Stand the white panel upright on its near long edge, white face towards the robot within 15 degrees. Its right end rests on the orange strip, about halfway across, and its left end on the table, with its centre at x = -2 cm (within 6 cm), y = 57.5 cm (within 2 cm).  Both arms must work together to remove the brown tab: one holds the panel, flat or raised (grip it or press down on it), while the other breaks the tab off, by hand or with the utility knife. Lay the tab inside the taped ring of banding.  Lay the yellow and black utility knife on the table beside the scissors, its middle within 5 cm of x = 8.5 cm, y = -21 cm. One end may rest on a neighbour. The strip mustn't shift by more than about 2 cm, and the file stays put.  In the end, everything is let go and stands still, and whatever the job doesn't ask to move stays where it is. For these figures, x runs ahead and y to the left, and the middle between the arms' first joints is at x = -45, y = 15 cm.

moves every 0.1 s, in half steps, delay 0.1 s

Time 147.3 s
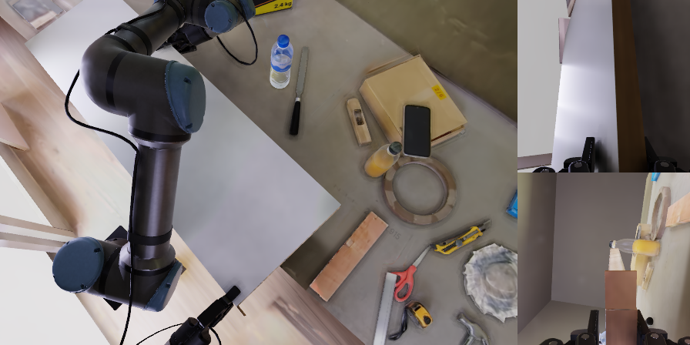C573 R492711241570489571516599499030 L422729418411544486540589523040

R565554515508508501500 L549506514505498504490
R565558515512510499500 L549502514505498504490
R564562513512510499500 L548498515505498504490
R558562512513508498500 L543492511505498504490
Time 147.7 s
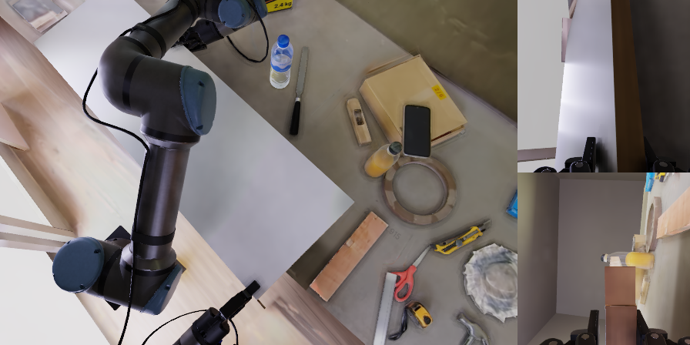C573 R504722244574484565516598505030 L431730421410542486538589526038

R553562511513506498500 L540490511506498505490
R543560508514506495500 L531486509506498505490
R533560505514504495500 L526484506506500505490
R520554500514504495500 L516480501505500504490
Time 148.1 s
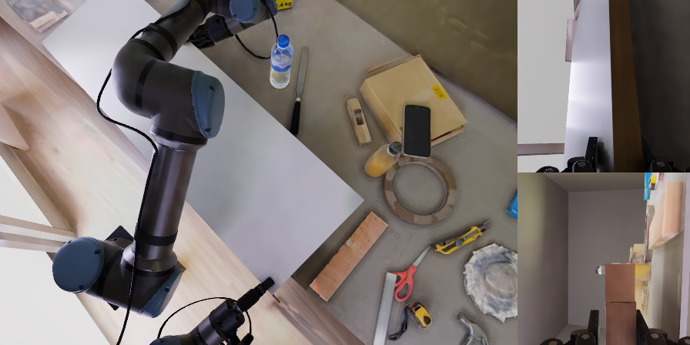C573 R512732246576478562518598512030 L437729422409540486535589529035

R512550499514502495500 L509478499504500505490
R503540498514502495500 L503476498504500505466
R503532498511500495500 L500472497505500504467
R500522497509500496500 L500472497504500502468
